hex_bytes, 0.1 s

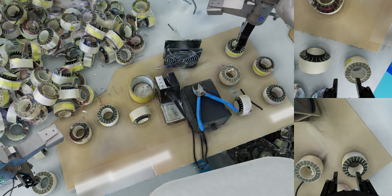R 316 760 504, 0 100 0, 36 0 93, 38. L -327 762 72, 0 100 0, 63 0 -78, 38. Camera 832, 0 93 37, 100 0 0

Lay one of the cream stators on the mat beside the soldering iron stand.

7FA80285B7E98117EC7A87F48188588008008007A6
